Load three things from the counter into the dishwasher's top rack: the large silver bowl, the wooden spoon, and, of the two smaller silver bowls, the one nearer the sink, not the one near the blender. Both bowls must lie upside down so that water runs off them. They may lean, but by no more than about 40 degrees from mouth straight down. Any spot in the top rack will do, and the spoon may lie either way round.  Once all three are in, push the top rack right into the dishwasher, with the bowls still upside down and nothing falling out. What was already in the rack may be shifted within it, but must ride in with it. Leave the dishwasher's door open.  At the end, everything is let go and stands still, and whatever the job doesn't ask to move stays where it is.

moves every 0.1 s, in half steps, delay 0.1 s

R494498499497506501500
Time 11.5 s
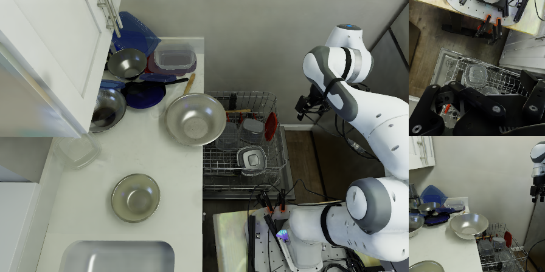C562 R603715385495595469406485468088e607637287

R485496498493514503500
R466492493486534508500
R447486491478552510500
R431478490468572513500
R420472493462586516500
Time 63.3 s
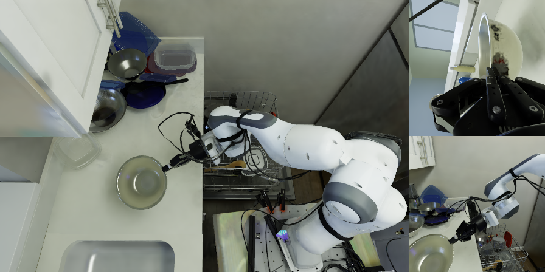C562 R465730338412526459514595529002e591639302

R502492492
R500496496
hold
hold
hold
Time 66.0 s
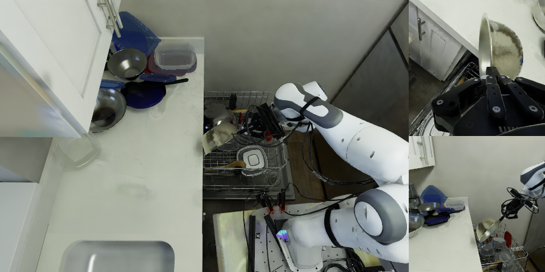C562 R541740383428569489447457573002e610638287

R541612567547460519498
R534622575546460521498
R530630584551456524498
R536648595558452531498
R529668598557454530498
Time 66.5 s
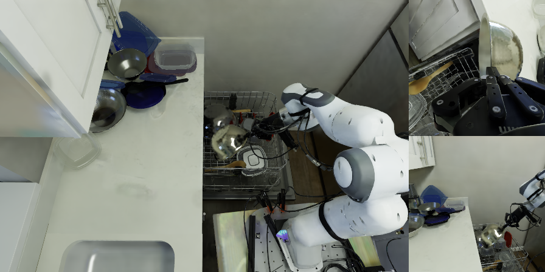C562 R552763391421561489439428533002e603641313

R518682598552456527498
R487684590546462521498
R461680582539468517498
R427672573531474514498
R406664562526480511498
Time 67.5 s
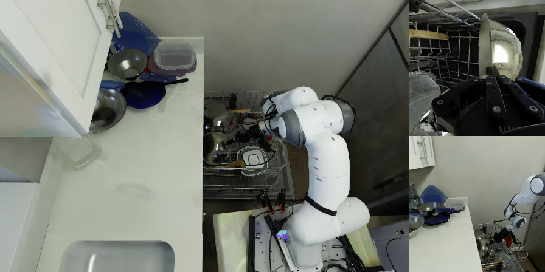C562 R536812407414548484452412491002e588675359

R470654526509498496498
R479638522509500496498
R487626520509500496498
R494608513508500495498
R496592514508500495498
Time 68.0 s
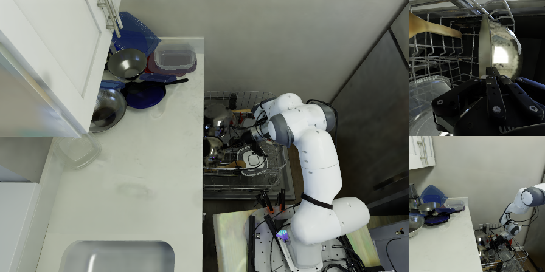C562 R531833408414548483453412490002e585692366

R499572513508500495498
R499558513509500496498
R500548512507502497498
R504544509508502495498
R505542508506502494498
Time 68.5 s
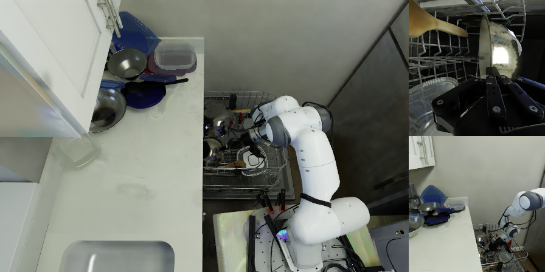C562 R530837409414548483454412489002e585698368

R506542506506502494498
R506542506506502494498
R506542506506502494498
R507540504505502496498
R507534500
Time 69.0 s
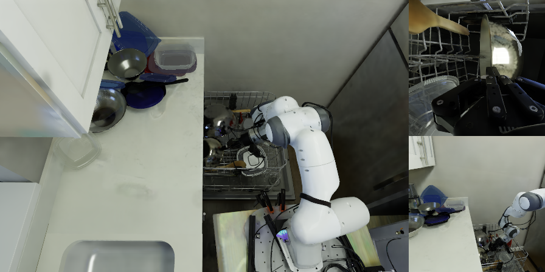C562 R531840411414549485452413488002e585699369

R500518496
R499506494
hold
R501496498
R501496498
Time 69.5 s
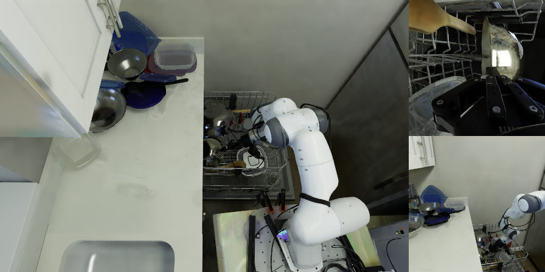C562 R531843410414549485452413487002e584702369

R501496498
R501496498
R501496498
R501496498
R501496498
R501496498
R501496498
R501496498498500499514
R501496498498500499514
R501496498498500499512
R499496497
R499496497
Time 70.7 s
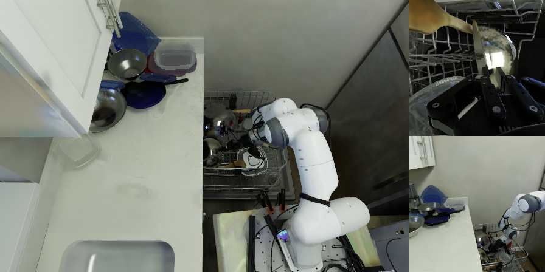C562 R531843410414549485452413487016e584702369

R499496497
R499496497
R499496497
R499496497
R499496497
hold
R507494500
R513492501
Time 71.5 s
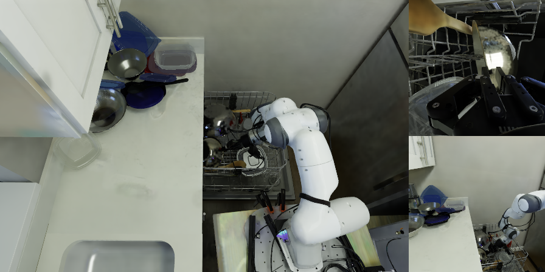C562 R531842410415550485452413487016e584701369

R530482504
R545470507
R567442509
R584416509
R600392510500504504500
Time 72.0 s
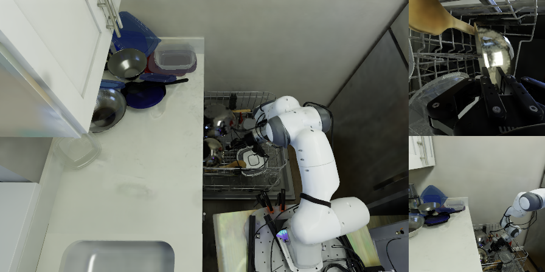C562 R538839411416552484449415486016e586697368

R611376510500506504500
R622372512496514502495
R628376513494522499495
R637384518490532494491
R642392521487538490495
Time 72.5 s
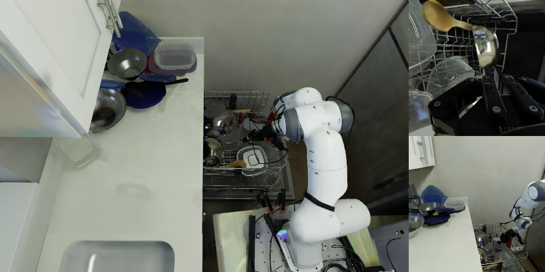C562 R564818416417556491445417493010e596680363

R635404522487538490492
R625414523487538490500
R591436516491530492494
R564458514494522494500
R531480507498512496500
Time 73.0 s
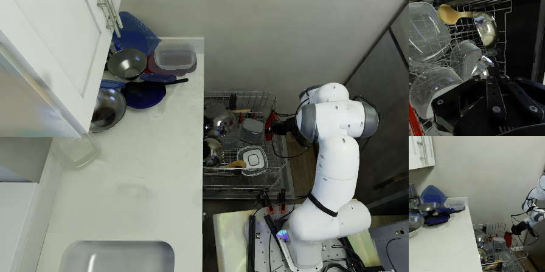C562 R587803420421561505440421512001e602668355

R513494506
R504502505
R503504507
R502504508
R503502511
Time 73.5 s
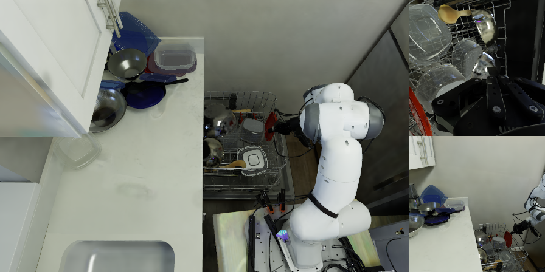C562 R588802419421561506440421514001e603665354

R501502510
R501500510
R502500508
R502498508
R503498507
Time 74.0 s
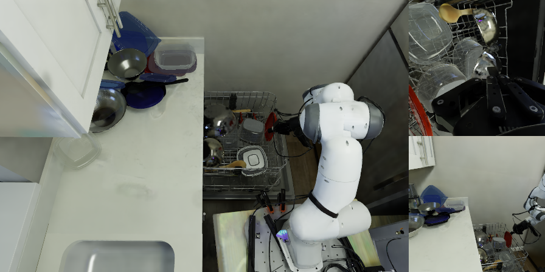C562 R588803420422562506439422514001e603666354

R502500504
hold
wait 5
R512508500
R524516499499498502500
R560536497502494504500
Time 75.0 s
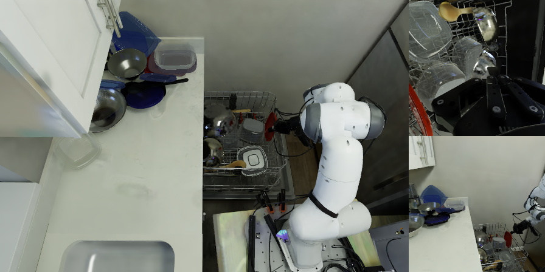C562 R589802420422562506439422514001e606667355

R591556497505490508500
R625578495507486511500
R649596495509484512500
R653608495510484513500
R648614497510482513500
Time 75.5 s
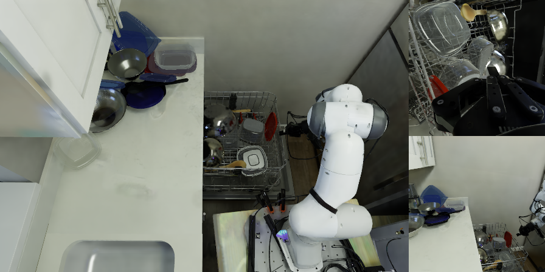C562 R611813419420560505441420510001e616678361

R615622500509482512500
R585626503507482511500
R537632504506484509500
R501634506505486508500
R469612504506488506500
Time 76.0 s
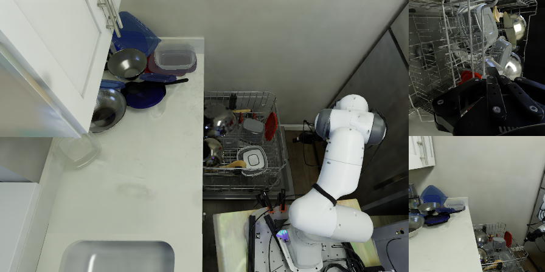C562 R629834418417556502444417505001e629699367

R454590507506490506500
R447558510505494503500
R446534511506498501500
R450518512507500500500
R454510509507500500500
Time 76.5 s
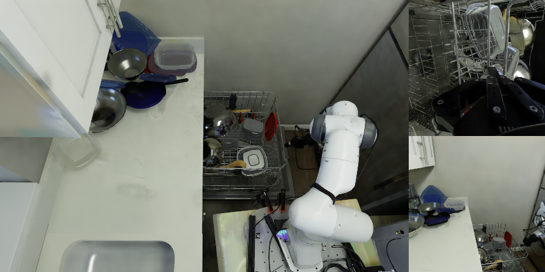C562 R619844418416554498446416503001e629709369

R454510502506502499500
R452508498
R440506494
R429502494
R403502494
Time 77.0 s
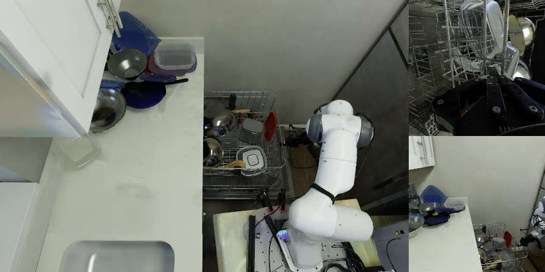C562 R613845419416554498446416502000e625709370

R379502494
R354502493
R340502493
R328502493507502497500
R327502492505502496500
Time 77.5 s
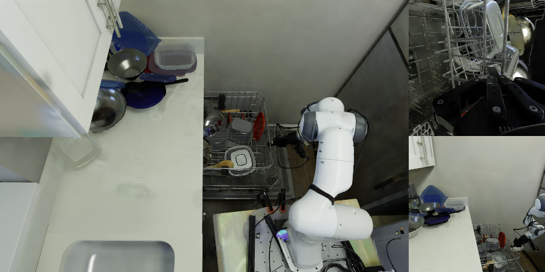C562 R594845419415553498447415502000e618705371

R327502492505502496500
R331502492505502496500
R335502490504504498500
R339502490504504498500
R341502492
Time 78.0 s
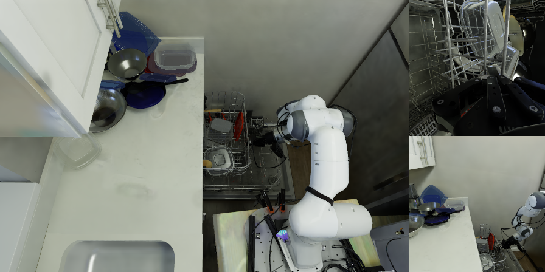C562 R562845420415553498447415501000e605701372

R342502490
R342502490
R339502490
R338502489
R333502489
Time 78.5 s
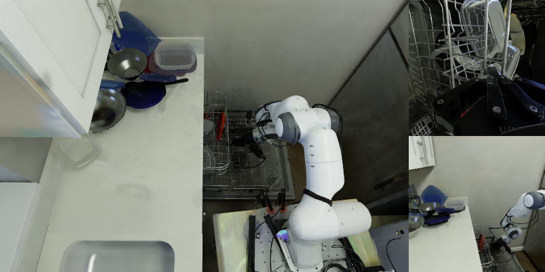C562 R532845420417555500445417500000e592702370

R330502490
R329502489
R338500489
R346502490
R364502492
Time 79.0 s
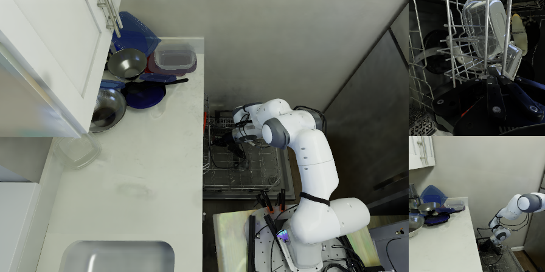C562 R507845420417556500444417500000e581704368

R377502495
R394502496
R406502496
R418502496
R425502496
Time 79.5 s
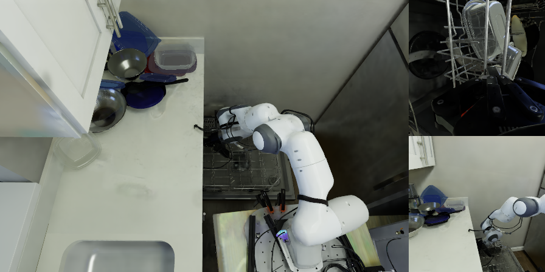C562 R489845419417556499444417500000e572709366

R434502497
R439502496
R451502496
R458502495
R467502496
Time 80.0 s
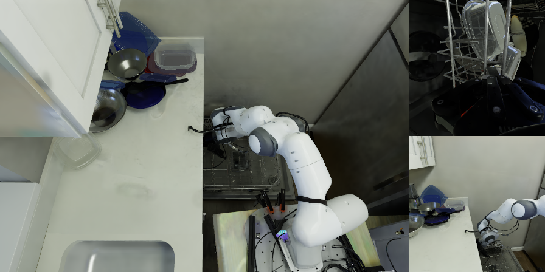C562 R482845419417556499444417500000e570712365

R472502497
R474502496
R477502495
R477502495
R477502495
R479502496
